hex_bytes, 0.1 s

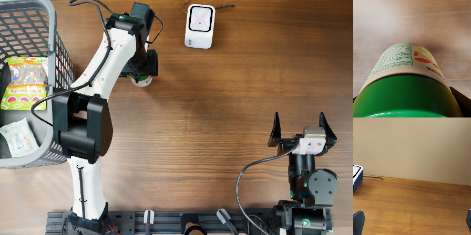R 297 704 219, 7 -1 100, 98 -17 -7, 101. L -114 813 393, -1 100 5, 100 1 -1, 68. Camera 904, -1 95 30, 100 1 0

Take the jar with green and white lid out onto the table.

80080080080080080000080380381F80080080061A
